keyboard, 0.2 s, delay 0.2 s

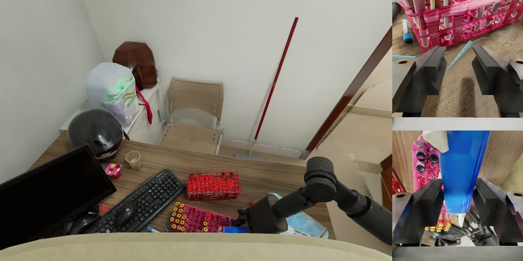R 145 707 185, -40 92 -1, 3 0 -100, 32. L -88 818 150, 61 50 62, 71 1 -70, 30. Base. Camera 865, 0 73 68, 100 -1 0

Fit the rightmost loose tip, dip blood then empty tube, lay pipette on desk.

R> x32 L> d12 f11 w4 q3 x7
